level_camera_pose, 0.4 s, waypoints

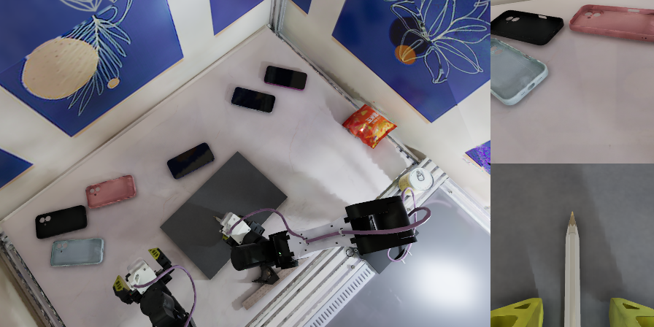R -40 970 96, -59 68 43, 57 -3 82, 33. L -297 915 -10, -67 38 63, 72 14 68, 93. Camera 999, 0 96 29, 100 0 0
R490743274441568543557497582033 L426729248433538563572514568093

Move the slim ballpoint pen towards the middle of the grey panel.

R490735272437569536549499587033
